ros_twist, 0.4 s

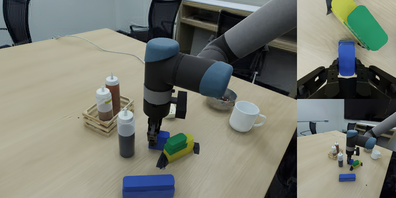R 497 367 38, 0 0 -100, -67 74 0, 29. Camera 194 640 473, 64 -51 -58, -60 -80 4

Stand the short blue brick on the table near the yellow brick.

twist: {linear: {x: 0.015, y: -0.001, z: 0.092}, angular: {x: 0.00, y: 0.00, z: 0.00}}
gripper: {position: 0.000}
